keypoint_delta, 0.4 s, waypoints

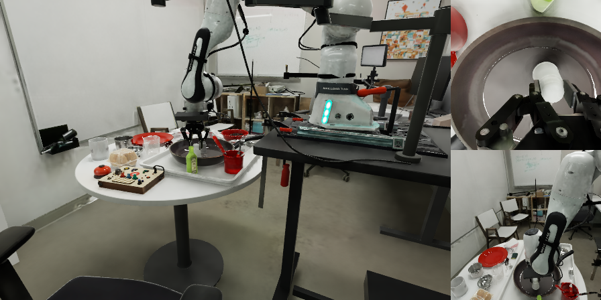R -133 349 1053, 2 100 -1, -100 2 10, 37. Camera 430, 0 33 95, 100 0 0

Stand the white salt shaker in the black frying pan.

R492512505460500505533498499
